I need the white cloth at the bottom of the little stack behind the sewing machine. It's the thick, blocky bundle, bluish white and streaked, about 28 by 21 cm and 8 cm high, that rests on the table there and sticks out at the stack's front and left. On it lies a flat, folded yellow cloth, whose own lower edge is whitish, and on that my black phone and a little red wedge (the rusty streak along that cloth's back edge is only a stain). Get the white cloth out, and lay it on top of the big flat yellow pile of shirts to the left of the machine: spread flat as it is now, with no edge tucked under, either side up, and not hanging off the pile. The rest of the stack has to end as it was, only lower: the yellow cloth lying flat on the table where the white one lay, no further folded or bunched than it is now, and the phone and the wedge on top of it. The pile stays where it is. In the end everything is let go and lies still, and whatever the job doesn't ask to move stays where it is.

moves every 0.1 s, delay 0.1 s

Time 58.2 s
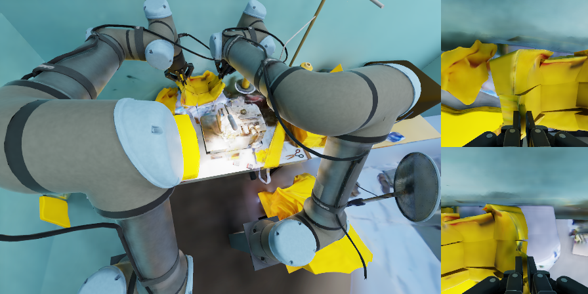C560 R514634430471595512593525526009 L471633412514596523593480531009

R501495501
R500496501
R500497500
hold
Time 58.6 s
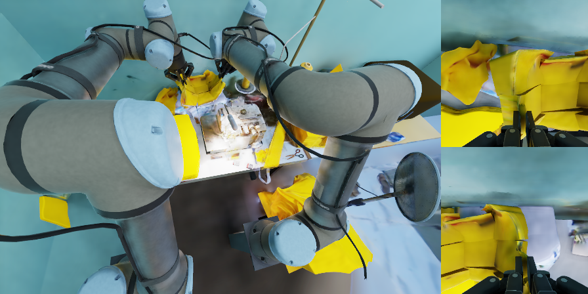C560 R514633430471595512593525526009 L471633412514596523593480531009

hold
hold
hold
R495499497 L496499496
R491498494500498500492 L492498492500498500491
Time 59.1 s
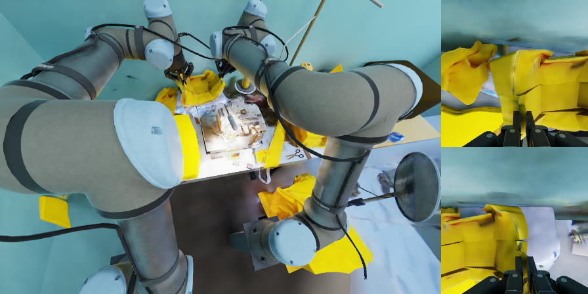C560 R514633430471595512593525526009 L471633412513596523593480531009

R487498491 L488498489
R487499491500498500492 L487498489
R486499491500498500492 L486498489500498500491
R487499491 L487498489
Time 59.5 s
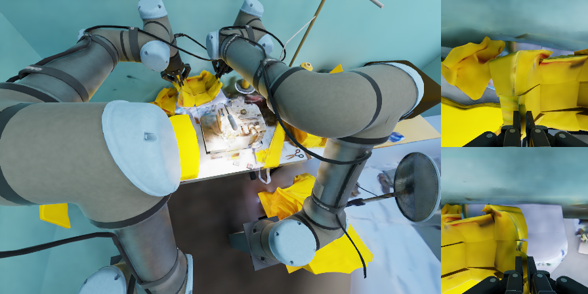C560 R509632427471595512592525528009 L466632407513596523592480532009

R487499491500498500492 L487498489500497500491
R491500493 L490499492
R490499494500498500492 L490498492
R490499493 L490499491500499500491
